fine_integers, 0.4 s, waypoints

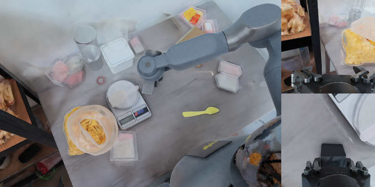R 491 -104 30, 26 -22 -94, 64 76 0, 55. L 297 461 104, 75 -29 -60, -36 -93 0, 103. Camera 127 163 951, 32 -18 -93, -49 -87 0
49141,-10372,3047,9629,26406,-1756,5535,29729,46142,10395,26261,-4841,13190,10320

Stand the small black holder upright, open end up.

49106,-10280,2963,9594,26437,-1801,7190,29729,46142,10395,26261,-4841,13190,10320
